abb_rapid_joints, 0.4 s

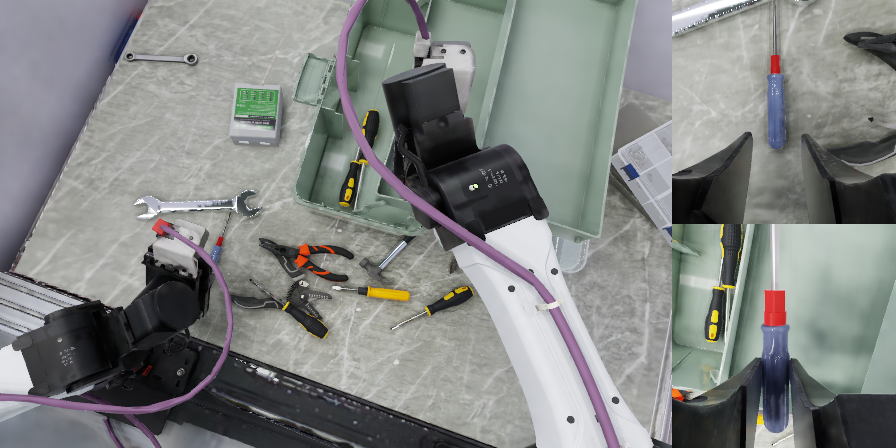R joints 40 117 118 -58 19 18, 399 -26 214, 61 9 -79, 26 -96 9, 20. L joints -45 33 19 -42 -31 -37, 159 240 64, 70 1 -71, 2 -100 0, 36. Camera 160 16 763, 20 6 -98, 33 -95 1
T_ROB_R: MoveAbsJ [40.2,116.7,117.6,-57.7,18.7,17.7], vmax, fine, tool0;
T_ROB_R: g_MoveTo 19.9;
T_ROB_L: MoveAbsJ [-44.7,32.9,19.3,-42.4,-30.7,-36.6], vmax, fine, tool0;
T_ROB_L: g_MoveTo 36.4;

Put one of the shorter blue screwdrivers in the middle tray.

T_ROB_R: MoveAbsJ [37.7,124.2,123.4,-55.0,25.6,24.0], vmax, fine, tool0;
T_ROB_R: g_MoveTo 0.0;
T_ROB_L: MoveAbsJ [-44.7,33.0,18.9,-42.4,-30.7,-36.6], vmax, fine, tool0;
T_ROB_L: g_MoveTo 36.8;
